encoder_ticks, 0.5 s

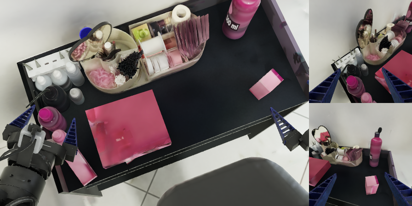R joints 64 -45 -12 -136 4 -15 -46, 244 -318 242, 93 26 -27, 26 -97 -3, 103. L joints 12 38 -1 -127 60 35 125, 400 183 210, 76 -53 -38, -61 -78 -14, 91. Camera 142 40 1140, 21 -8 -97, -36 -93 0
2772,1537,1916,496,2096,1872,1523,103,2183,2482,2041,607,2733,2450,3474,91

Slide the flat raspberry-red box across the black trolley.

2772,1537,1916,496,2096,1872,1523,103,1970,2756,1941,527,2734,2764,3502,80
